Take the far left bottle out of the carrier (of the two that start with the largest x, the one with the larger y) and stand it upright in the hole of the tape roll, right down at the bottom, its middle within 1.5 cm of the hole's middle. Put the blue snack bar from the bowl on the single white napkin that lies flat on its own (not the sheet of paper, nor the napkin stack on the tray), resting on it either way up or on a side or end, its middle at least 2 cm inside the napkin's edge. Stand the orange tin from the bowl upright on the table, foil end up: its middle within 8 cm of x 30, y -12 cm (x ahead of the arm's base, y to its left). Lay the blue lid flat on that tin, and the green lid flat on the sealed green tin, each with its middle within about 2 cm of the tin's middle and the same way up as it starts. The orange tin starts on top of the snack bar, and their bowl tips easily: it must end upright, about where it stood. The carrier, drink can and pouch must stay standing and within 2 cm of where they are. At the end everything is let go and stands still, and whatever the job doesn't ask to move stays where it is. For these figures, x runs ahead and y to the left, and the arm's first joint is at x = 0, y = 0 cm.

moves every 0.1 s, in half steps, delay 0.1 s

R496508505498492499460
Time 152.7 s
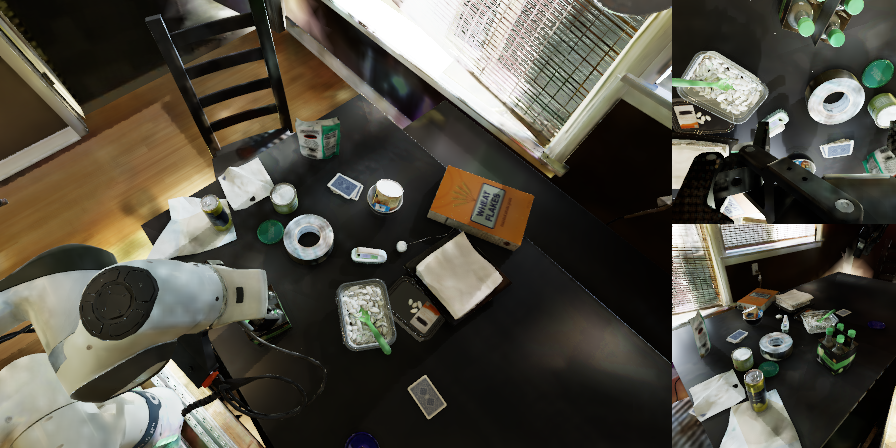C564 R458669296514595529425491566087e354597204

R495516509496482499460
R491530516490468499460
R489540520488458498471
R491548522486452498481
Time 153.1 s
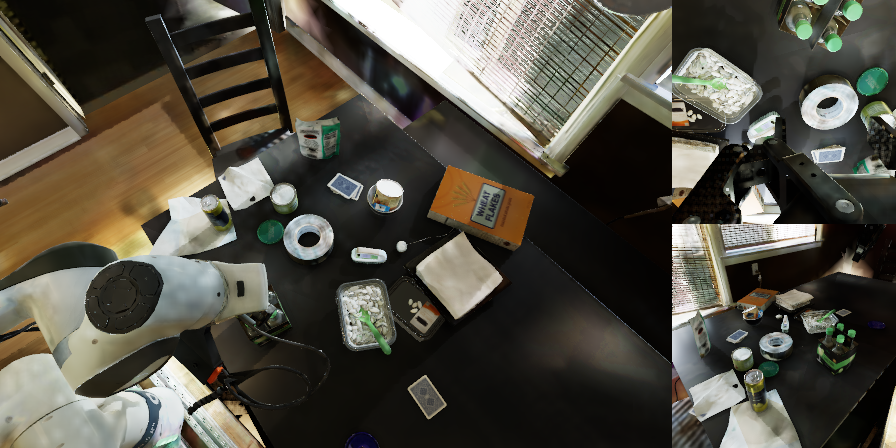C564 R457671298512595528420492559059e356596204

R492550523484448497492
R496550524485448495500
R498548525485448495500
R500546525485448495500
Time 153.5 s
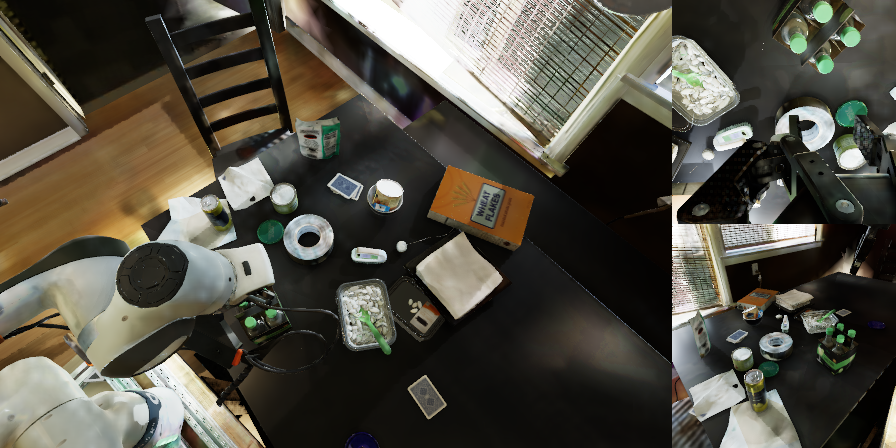C564 R453679302505597523406496535046e364592206

R500544525485446495500
R502544526485446495500
R502544526485446495500
R503544524485448493500
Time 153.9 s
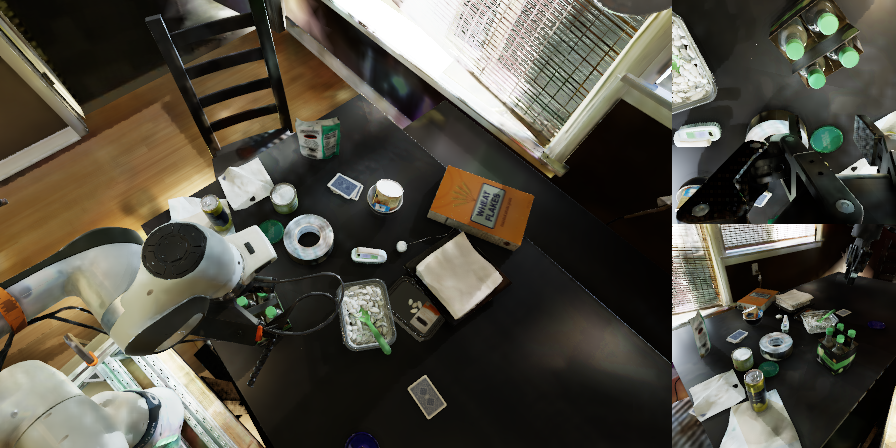C564 R451686305501599516400499509046e372589210

R503544524485448493500
R503544522485446495500
R503542522485446495500
R506540521485446495500
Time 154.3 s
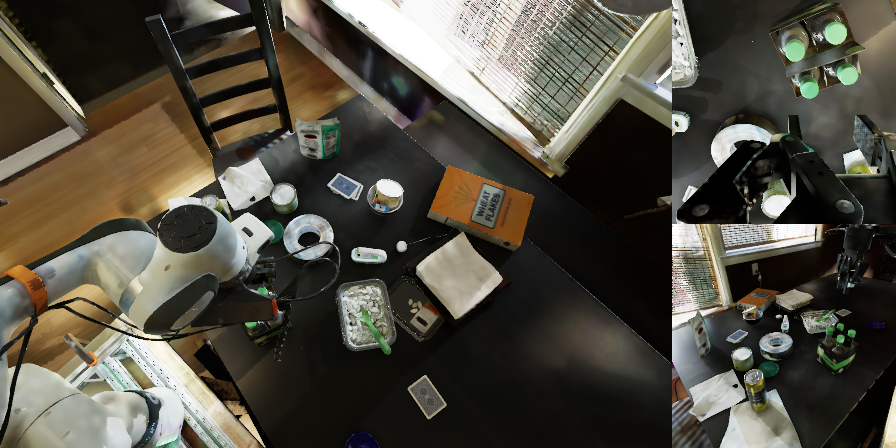C564 R449693308499600509401500483046e379585215

R508540520485446495500
R508548521487454494500
R505558523491460495500
R506572519493474496500
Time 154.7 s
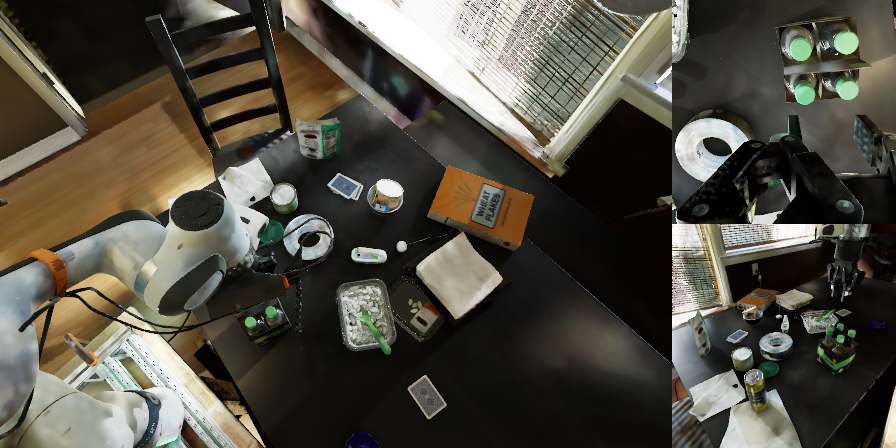C564 R448698311499600502407500463046e384583222

R506576515497484497500
R508574509499490497500
R505564504499494497500
R504552501
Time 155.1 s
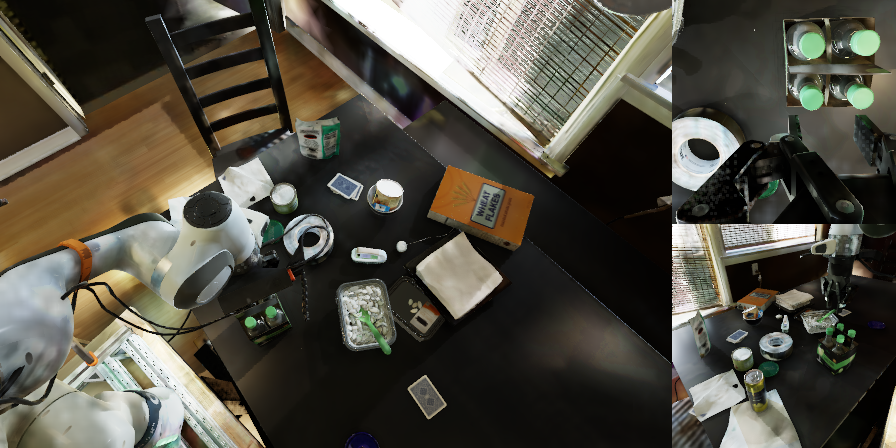C564 R448709313499600499410499456046e389581231

R502542501
R502534501
R500528500
R500524500
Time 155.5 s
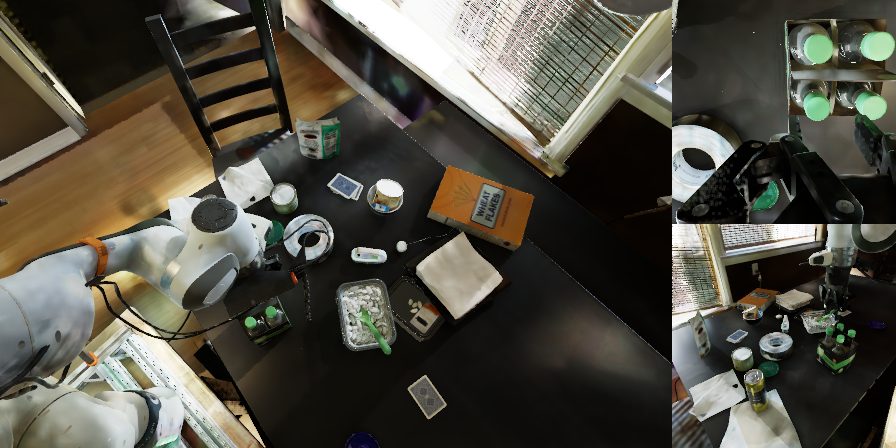C564 R449715313500600498411499455046e392581237

R498524499
R498522499
R498522499
R498516499
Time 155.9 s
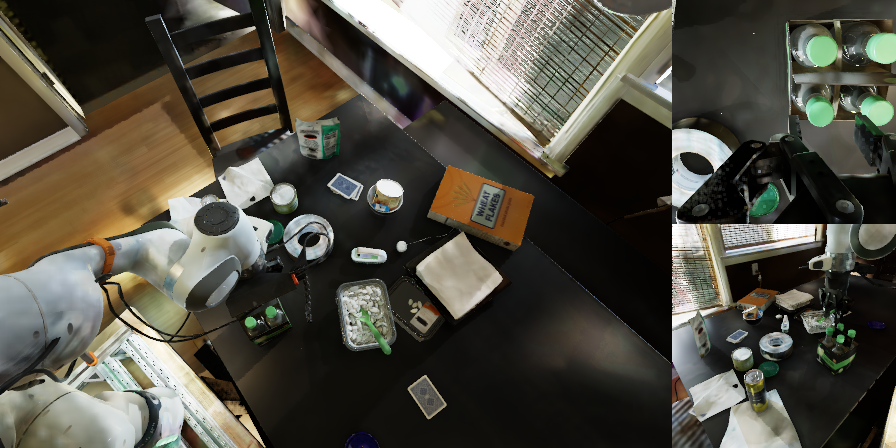C564 R449718313500600498411499455046e393581239

R498510499
R497506501
R496504501
R496502501
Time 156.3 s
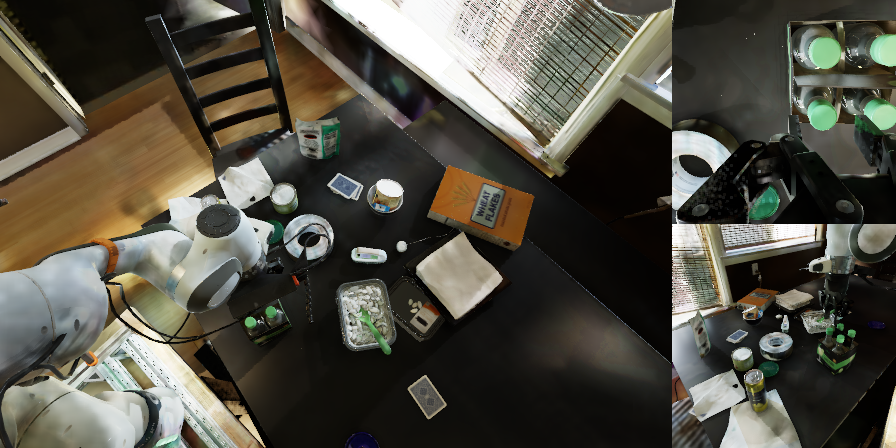C564 R449719313501600498411500455046e393581240

R496500501
R496498501
R496498501
R496496501
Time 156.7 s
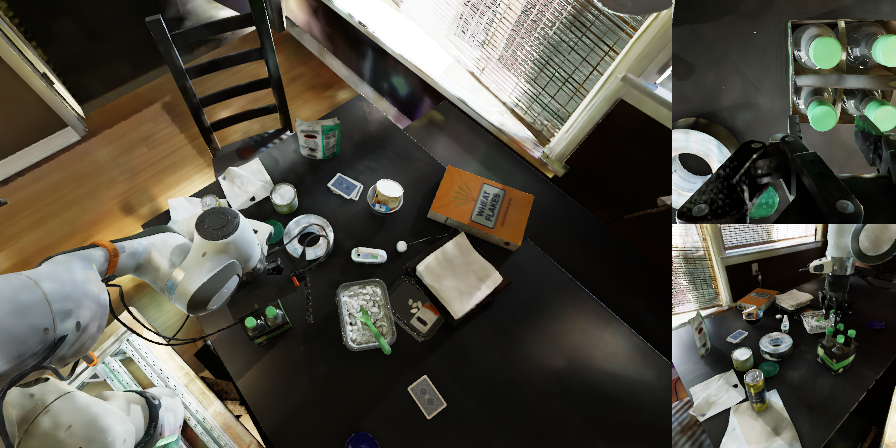C564 R449720313501600499411500454046e394581240

R497496501
R498496499
R498496499
hold
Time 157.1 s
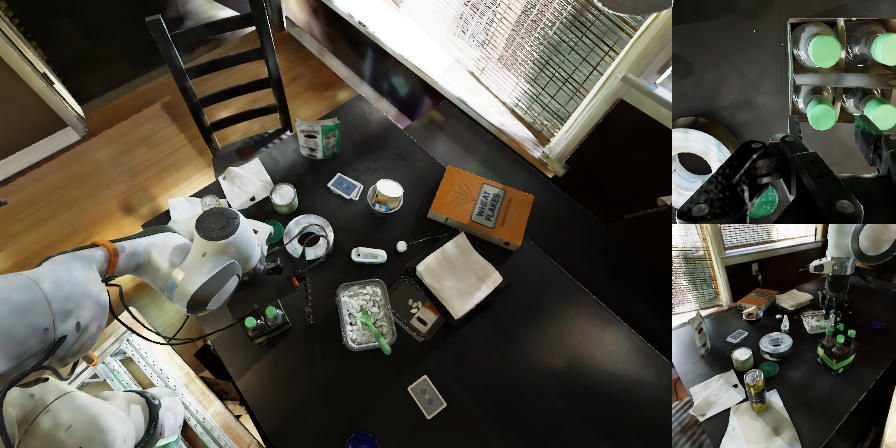C564 R449720313500600499411500454046e394581240

hold
hold
hold
hold
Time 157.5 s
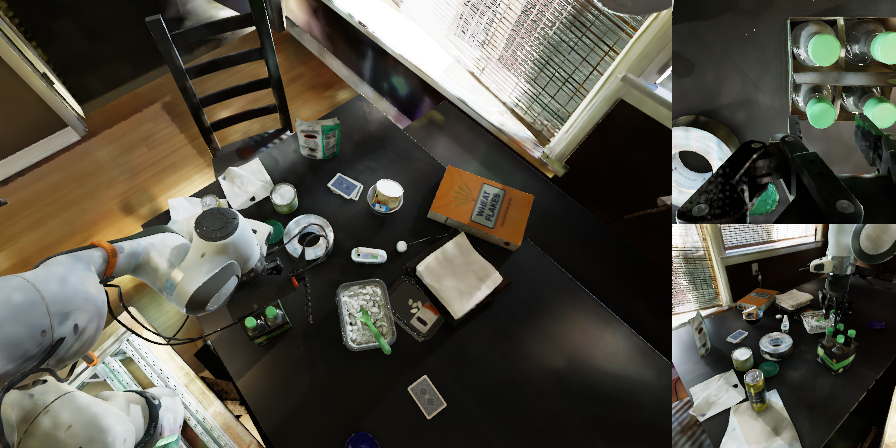C564 R448719314500600500411500454046e393581239

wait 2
R502518501
R501532503
R503534503
R505542504
R507544504
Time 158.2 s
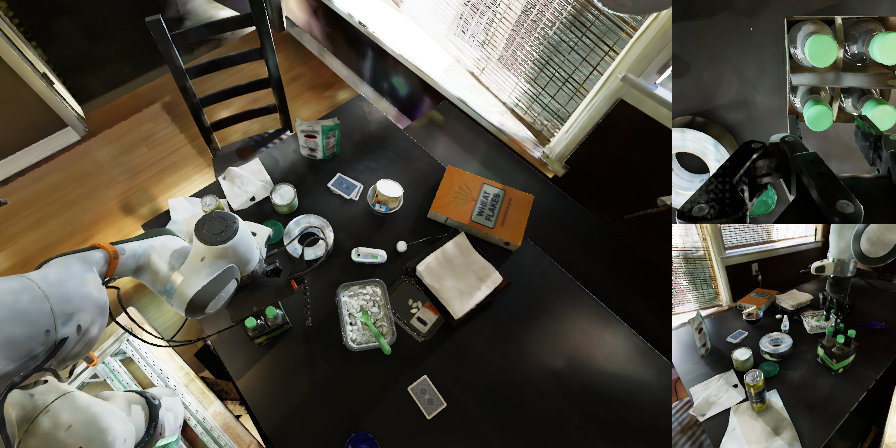C564 R448721313500600501411500454046e394581240

R506544506
R506536506
R506534506
R509532505
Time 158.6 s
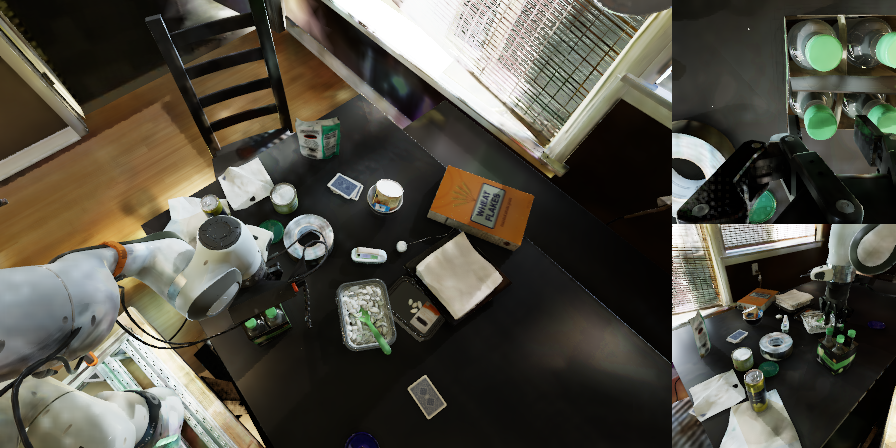C564 R448726313500600500411500455046e395581244

R509532505
R507532504
R507532504
R507526504
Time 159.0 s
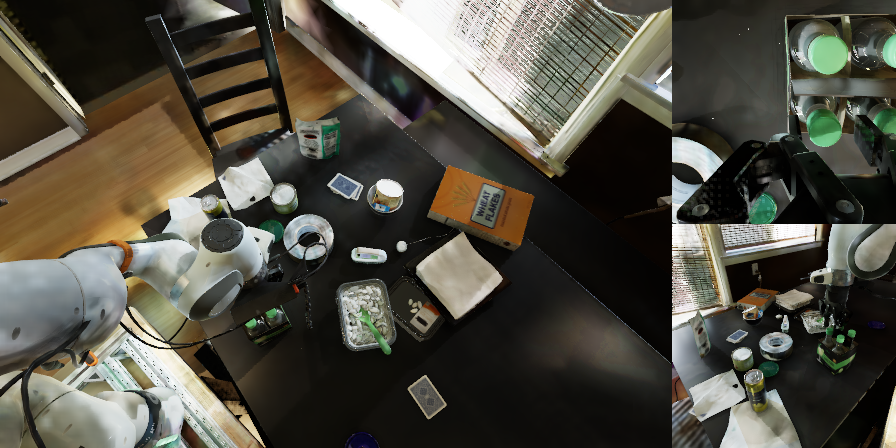C564 R448728313500600501411500455046e397581247

R507522504
R507516504
R506514506
R506512506
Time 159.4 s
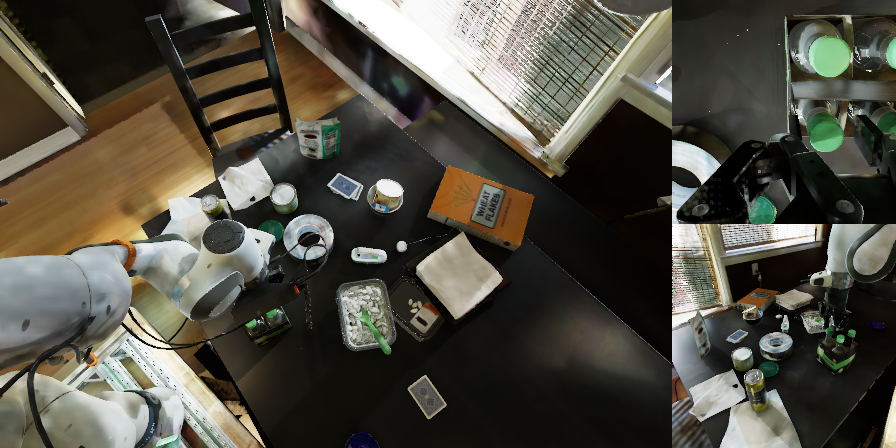C564 R448730313500600500411500455046e397582249

R506512506
R507510504
R505508504
R505504504
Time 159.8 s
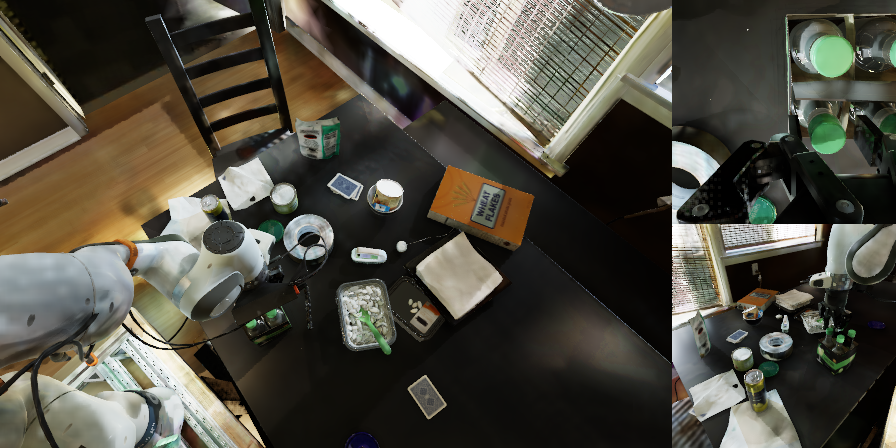C564 R448731313500600500411500454046e398582251

R505500504
R503498503
hold
hold
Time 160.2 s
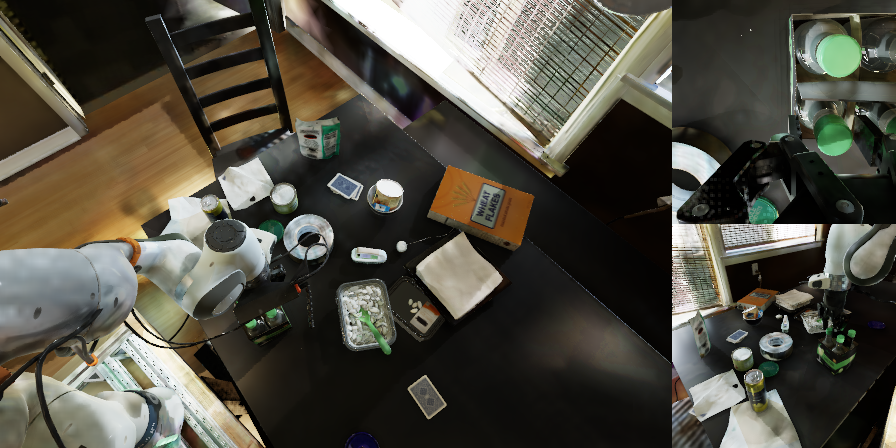C564 R449731314500600500411500454046e398582252

hold
hold
R499498497500500500464
R499498497500500500464
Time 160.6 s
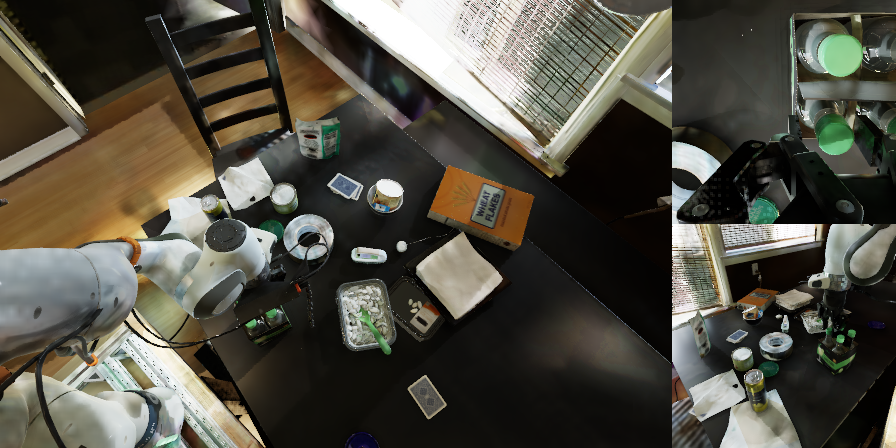C564 R449731314500600500411500454044e398582252

R499498497500500500466
R499498497500500500477
R499498497500500500484
R499498497500500500484
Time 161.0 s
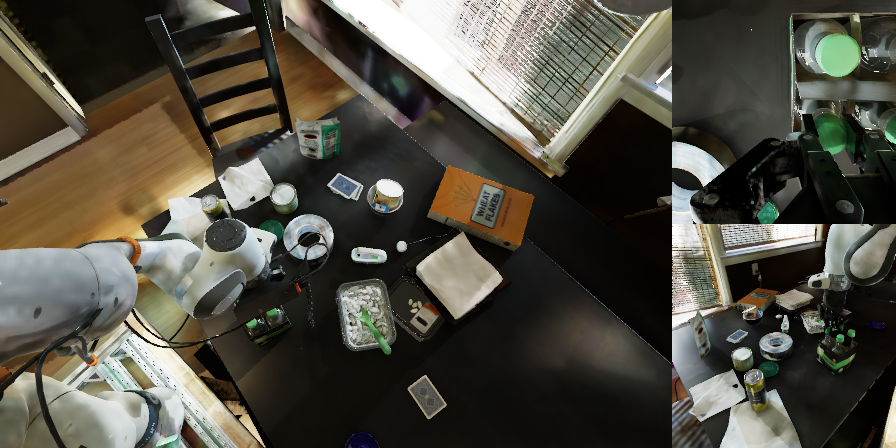C564 R449731314500600500411500454025e398582252

R499498497500500500484
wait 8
R500476500
R500452500
R500428500
R504410501
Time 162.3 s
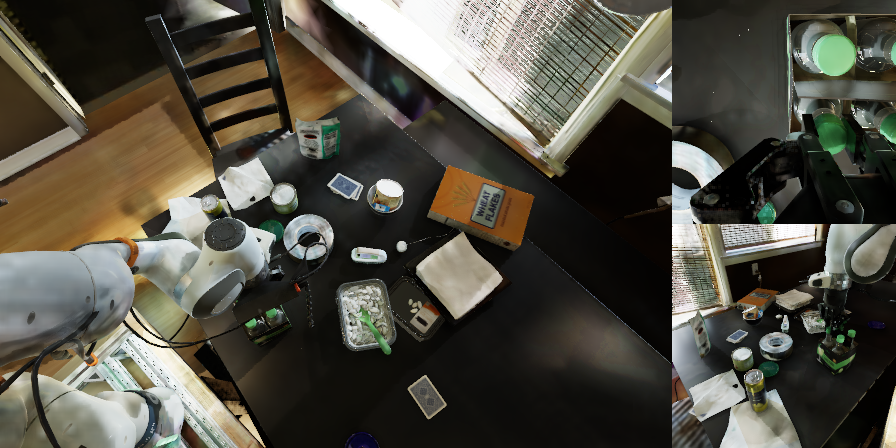C564 R448729314500600499411499454025e397582249

R503396503
R503390503
R503378505
R504370506
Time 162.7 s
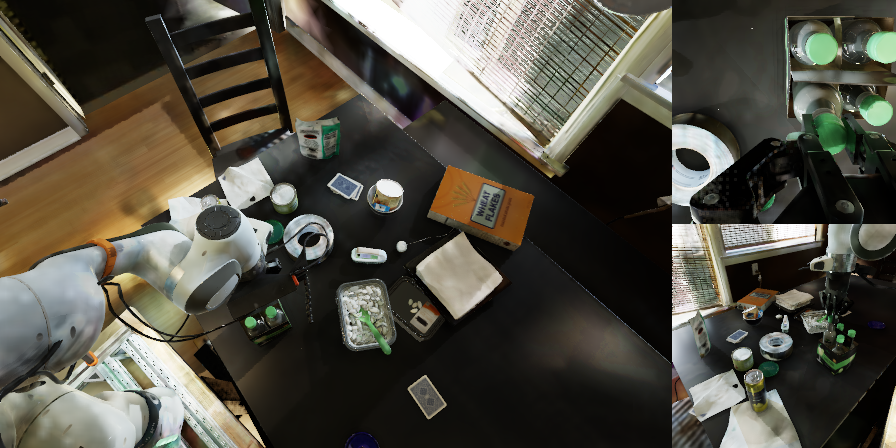C564 R448716314499600500412499453025e393581237

R515380524501492496490
R525396540501484496490
R536430564499470496490
R542462583497460497490
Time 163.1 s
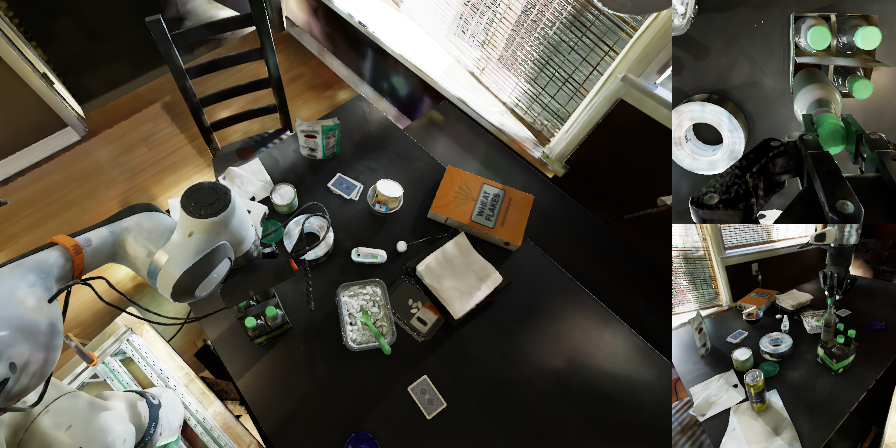C564 R450698317500600502414501448025e389582228

R534486576496466499490
R540504585494464500490
R543510592495462503490
R539510586495466503490
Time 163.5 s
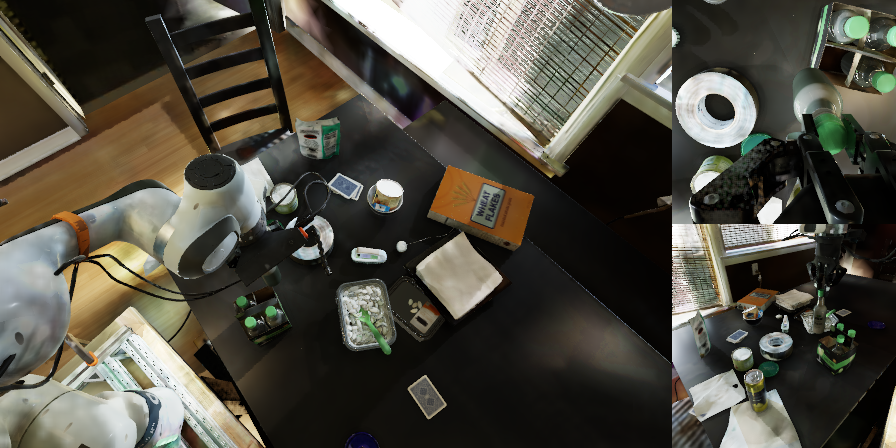C564 R455695326501600502426502433025e392581235

R543510594495464503490
R545508599495460503490
R540508591497464503490
R542508596497464503490
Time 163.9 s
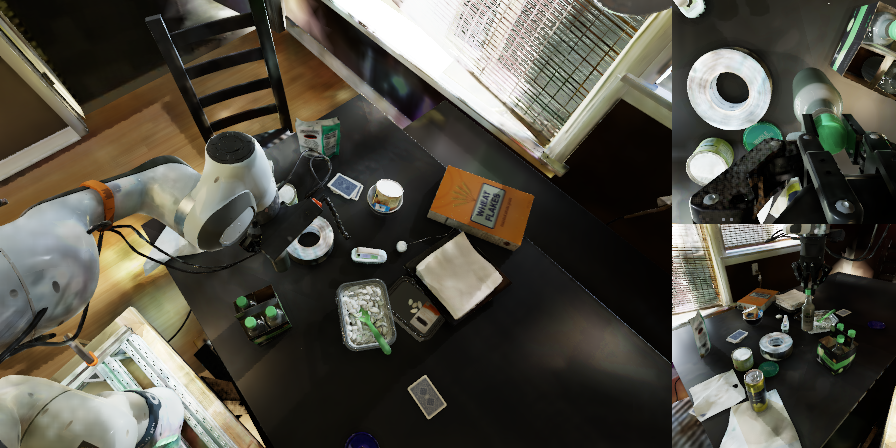C564 R460695335501600501438502422025e395581245

R543510600497460501490
R535510592497466501490
R538514597497460501490
R538516603497456503490
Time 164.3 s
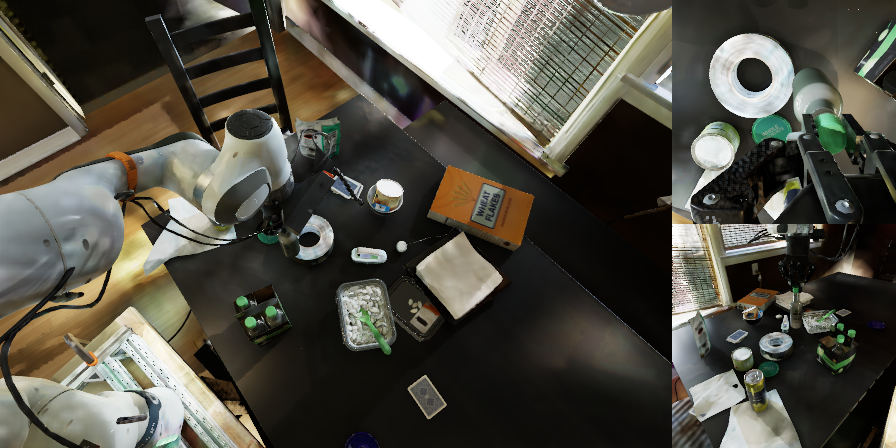C564 R466695345501600501453502412025e398583256

R529516585497466503490
R527524585497464503490
R525532584497460503490
R521552578497468503490
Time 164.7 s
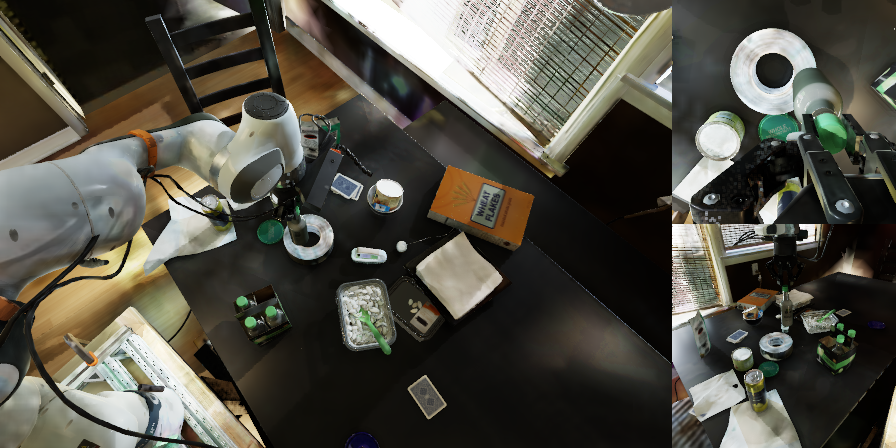C564 R471696354501600501471501404025e401586266

R517568569497480503490
R514576559499490504490
R510568552499494502490
R508560545
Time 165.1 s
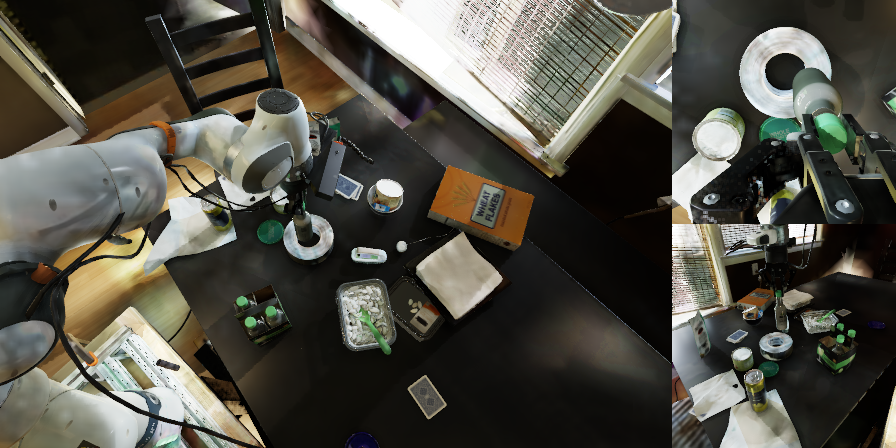C564 R473702360501600499480499402025e404590275

R505550537
R499544534
R498540531
R497538528
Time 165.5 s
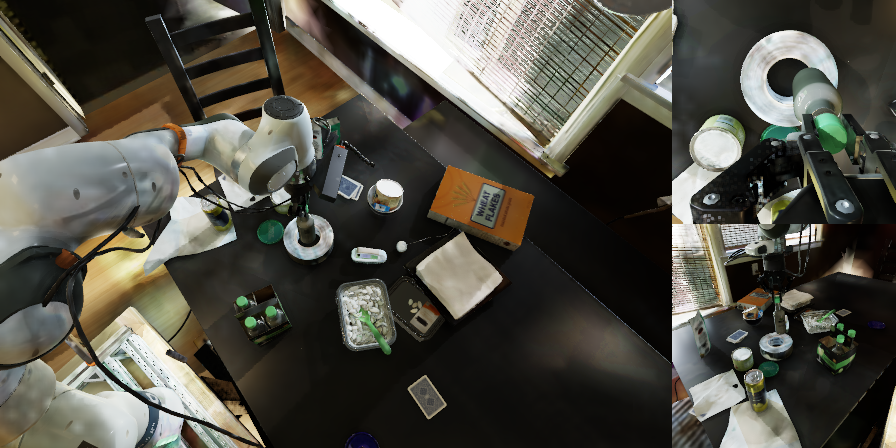C564 R474708362501600498481498402025e405592279

R497538528
R495538528
R495538528
R494534525
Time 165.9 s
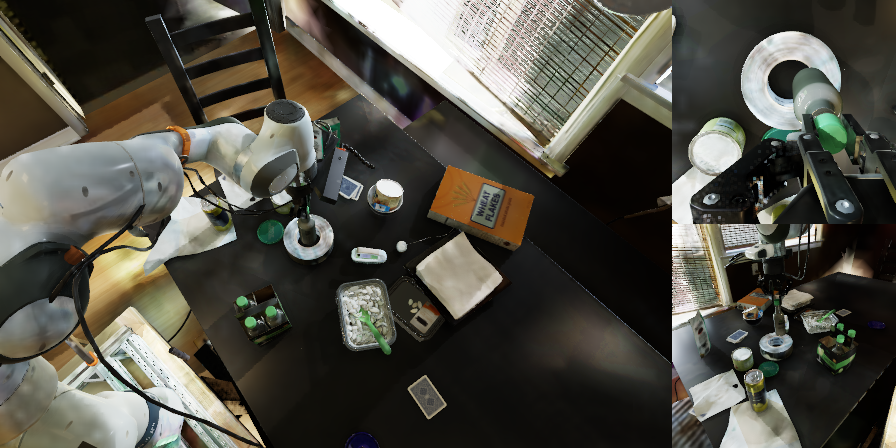C564 R475711362501600498481498402025e406593280

R494528525
R494522525
R494520525
R494518525
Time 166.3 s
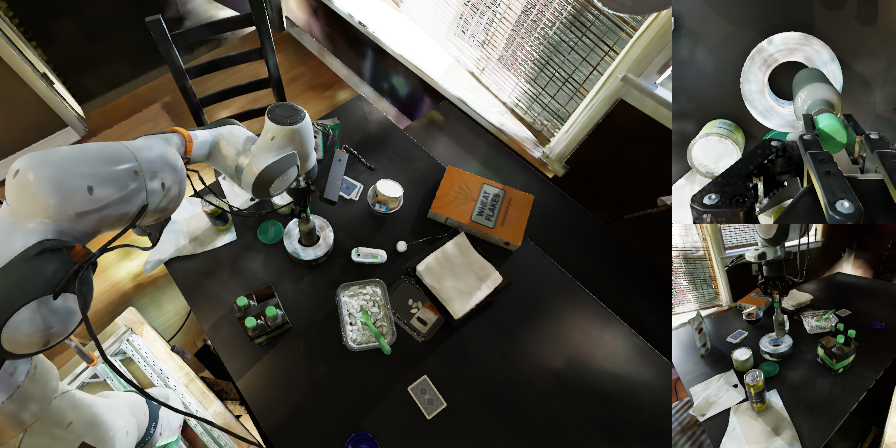C564 R475712362501600497481498402025e406594281

R494518525
R495518522
R498514514
R501506509
